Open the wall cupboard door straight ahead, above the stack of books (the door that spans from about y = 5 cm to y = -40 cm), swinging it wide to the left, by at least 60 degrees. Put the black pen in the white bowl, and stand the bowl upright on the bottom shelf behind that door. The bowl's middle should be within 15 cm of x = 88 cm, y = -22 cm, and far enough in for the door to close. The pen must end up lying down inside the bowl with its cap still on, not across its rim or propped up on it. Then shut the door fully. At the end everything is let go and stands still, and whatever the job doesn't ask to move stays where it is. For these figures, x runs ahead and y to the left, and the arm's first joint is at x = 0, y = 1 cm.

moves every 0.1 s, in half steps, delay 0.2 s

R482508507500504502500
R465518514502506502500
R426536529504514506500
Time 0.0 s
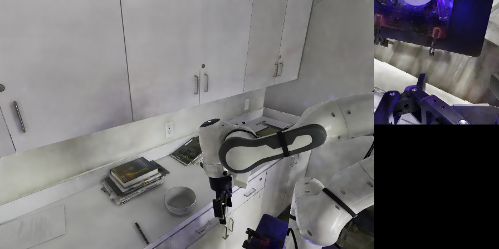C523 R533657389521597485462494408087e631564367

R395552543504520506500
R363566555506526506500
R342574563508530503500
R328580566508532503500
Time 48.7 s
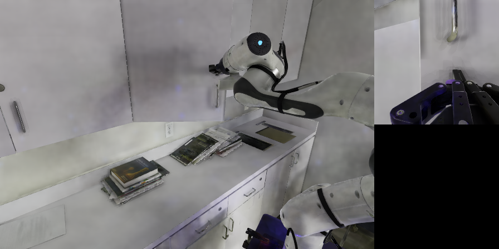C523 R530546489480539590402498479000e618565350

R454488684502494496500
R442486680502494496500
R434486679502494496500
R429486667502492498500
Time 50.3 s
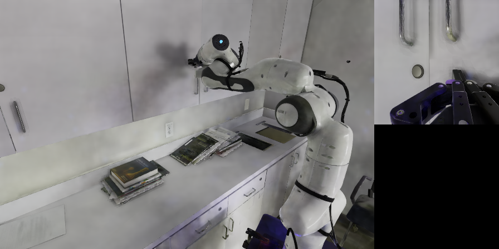C523 R508545548476538589403499474000e589560402

R498498506
R498498506
R498498506
R498498506
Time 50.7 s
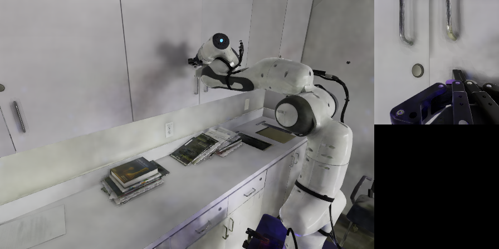C523 R508545548475539589404500473000e589560402

R498498506
R498498506
R498498504
R498498504
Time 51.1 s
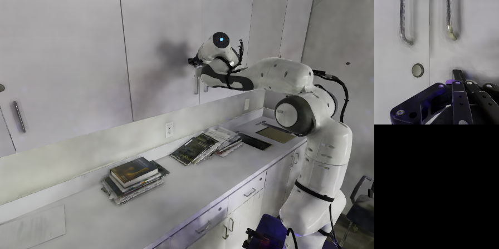C523 R508545548475540588404500473000e589560402

R496498504
R507498491
R517498479
R532498446502500500540
R546500415502500500540
R556502384502500500540
R561508366500500500540
R556514376500500500540
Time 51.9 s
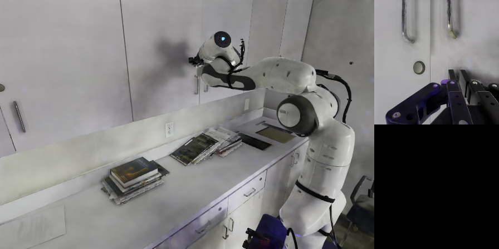C523 R509543545475539589404500473016e591559399

R549522392500502500540
R537528423500502500540
R529528448500504500540
R520526465500504502531
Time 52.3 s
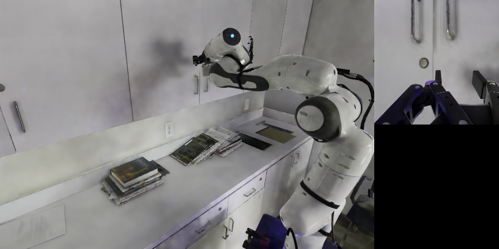C523 R514541532474539588404501471052e598557388

R516522473500504502522
R514518475500504502513
R512516475
R512516477
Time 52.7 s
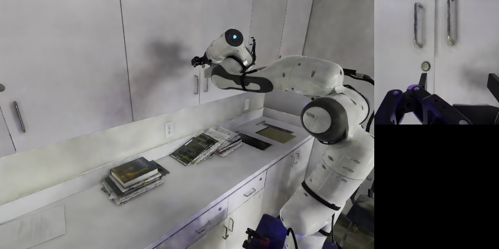C523 R516543529474540588404501471085e600557384

R509518481
R503518490
R500514496
R496508502
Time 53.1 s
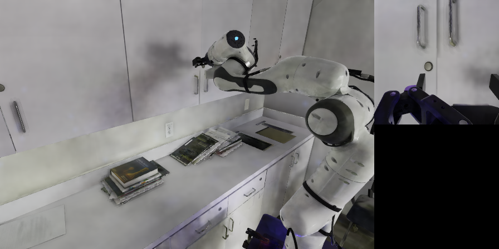C523 R517543526475539589404500473087e601557381

R496502506
R498498506
R499496508
R499494508
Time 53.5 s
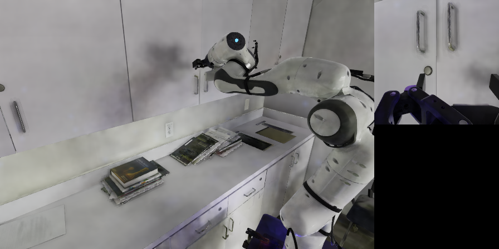C523 R517545525475539588404500473087e602557380

R498494506
R498496506
R496496506
R496496506
R496496504
R498496504
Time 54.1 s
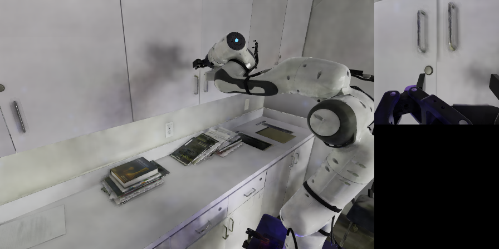C523 R518545526475539589404500473087e602557380

hold
hold
hold
hold
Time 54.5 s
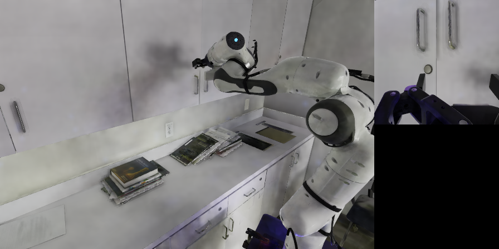C523 R517545526475539589404500473087e601557381

hold
hold
hold
hold
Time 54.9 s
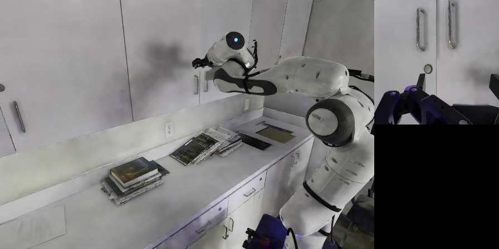C523 R517544527475539589404500473087e601557381

hold
hold
hold
hold
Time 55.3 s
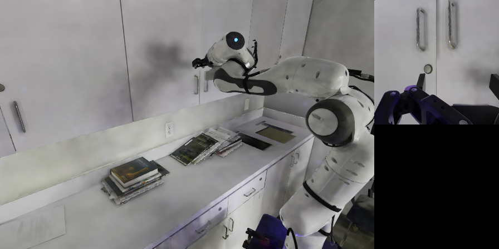C523 R517544527475539589404500473087e601557381

hold
hold
hold
hold
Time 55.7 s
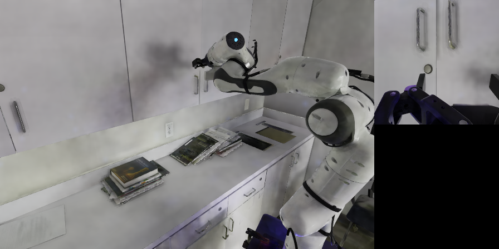C523 R517544527475539589404500473087e601557381

done
